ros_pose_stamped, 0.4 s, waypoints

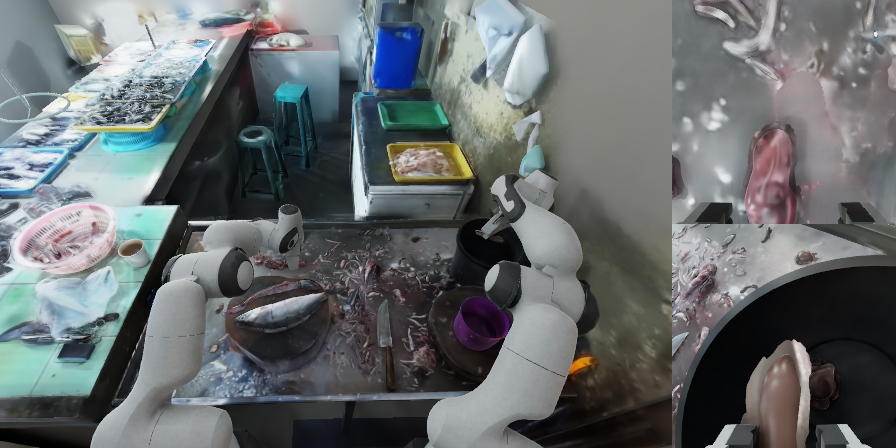R 690 -569 266, -9 34 -94, 59 -74 -32, 29. L 700 186 68, 0 1 -100, -99 -11 0, 53. Camera -86 -12 1129, 68 2 -73, 4 -100 1
right_pose: {position: {x: 0.6900, y: -0.5689, z: 0.2658}, orientation: {x: -0.932, y: -0.315, z: -0.011, w: 0.177}}
right_gripper: {position: 0.0291}
left_pose: {position: {x: 0.6999, y: 0.1857, z: 0.0682}, orientation: {x: -0.743, y: 0.669, z: 0.004, w: 0.001}}
left_gripper: {position: 0.0535}

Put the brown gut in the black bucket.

right_pose: {position: {x: 0.6920, y: -0.5696, z: 0.1316}, orientation: {x: -0.934, y: -0.313, z: -0.017, w: 0.171}}
right_gripper: {position: 0.0310}
left_pose: {position: {x: 0.6999, y: 0.1857, z: 0.0682}, orientation: {x: -0.744, y: 0.668, z: 0.003, w: 0.001}}
left_gripper: {position: 0.0550}
